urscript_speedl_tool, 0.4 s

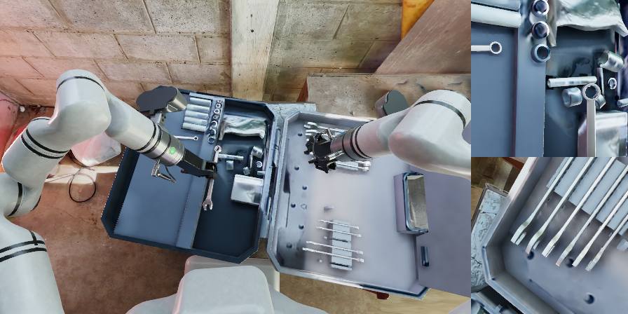R 192 587 208, -15 96 22, 41 26 -87, 21. L -51 591 158, 45 89 -8, 88 -45 -13, 8. Camera 705, 1 94 33, 100 -1 0

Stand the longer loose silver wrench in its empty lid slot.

speedl(in_tool([-0.091, 0.002, -0.037, 0.24, -0.08, -0.64]), a=5) # right
rq_move(166) # right
speedl(in_tool([0.059, 0.093, 0.026, -0.50, -0.04, 0.08]), a=5) # left
rq_move(255) # left
